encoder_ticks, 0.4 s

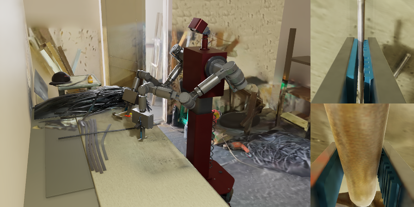R joints 132 -95 64 84 12 -99 7, 473 -249 51, 38 15 -91, -39 92 -1, 24. L joints -141 -100 147 -54 -36 92 -75, 480 155 45, 1 -1 -100, 41 -91 1, 4. Camera 952 1677 842, -32 -88 -34, -94 34 0
3546,972,2780,3005,2188,921,2126,24,440,905,3725,1436,1635,3100,1195,4

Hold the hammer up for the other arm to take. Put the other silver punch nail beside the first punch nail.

3546,972,2780,3005,2188,921,2126,0,470,917,3770,1348,1621,3125,1381,0
